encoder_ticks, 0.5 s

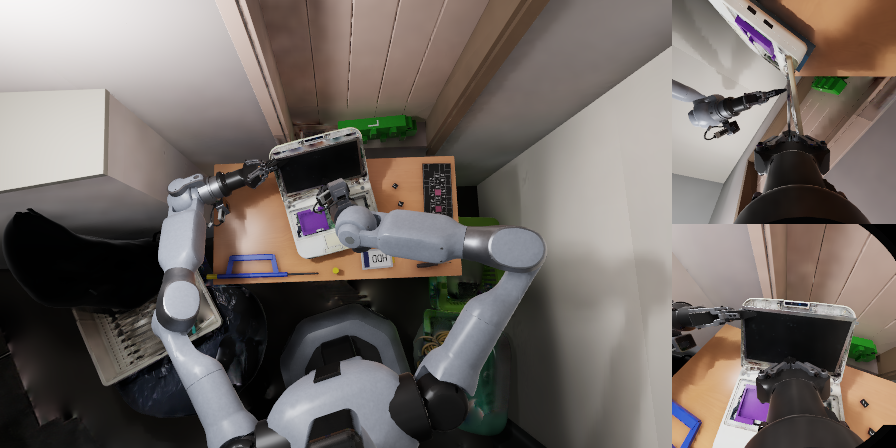R joints -136 -45 93 110 134 -12 48, 584 -136 107, 64 8 -77, 12 -99 0, 0. L joints 162 75 -81 -29 44 -4 -84, 651 -48 179, 4 -99 11, 82 -3 -57, 5. Camera 284 -81 1363, 13 -4 -99, -31 -95 0
502,1539,3101,3300,3574,1906,2593,0,3894,2898,1127,1718,2551,2008,1093,5

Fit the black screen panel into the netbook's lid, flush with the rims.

502,1539,3101,3301,3574,1906,2593,0,3889,2892,1127,1705,2551,2009,1094,20
